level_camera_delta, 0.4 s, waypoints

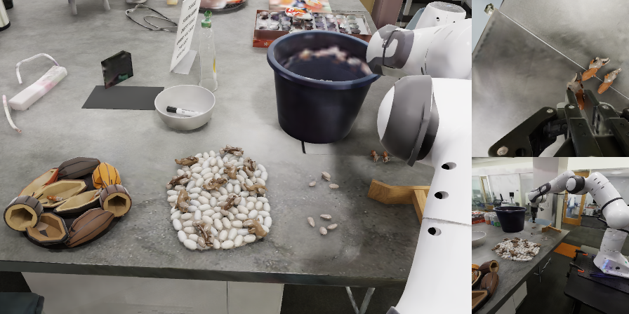R 418 655 867, -3 100 8, -85 1 -52, 16. Camera 717, 1 65 76, 100 -1 0

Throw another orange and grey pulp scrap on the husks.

R389455405500498502484
